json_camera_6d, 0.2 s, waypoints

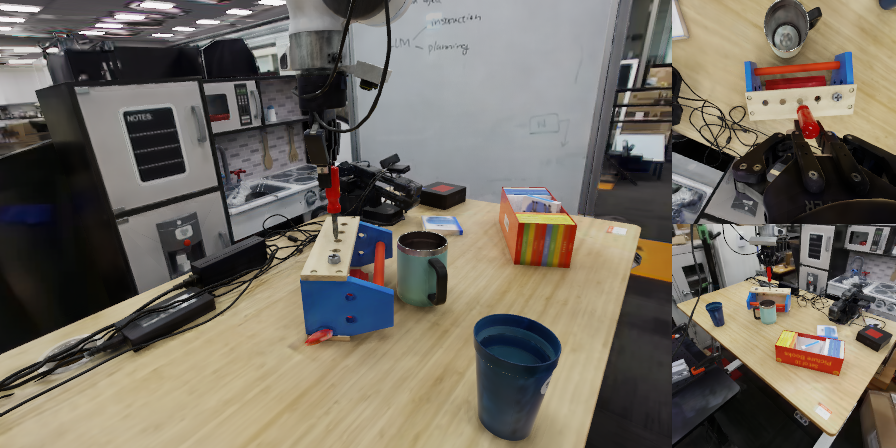R -14 -76 615, 6 93 36, -23 36 -90, 24. Camera 386, -6 -93 -36
{"arm": {"position": [-0.014, -0.076, 0.615], "rotation": [0.971, 0.033, -0.239, -0.234, 0.360, -0.903], "gripper": 0.024}}

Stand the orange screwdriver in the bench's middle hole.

{"arm": {"position": [-0.012, -0.065, 0.619], "rotation": [0.971, 0.035, -0.235, -0.231, 0.361, -0.904], "gripper": 0.000}}
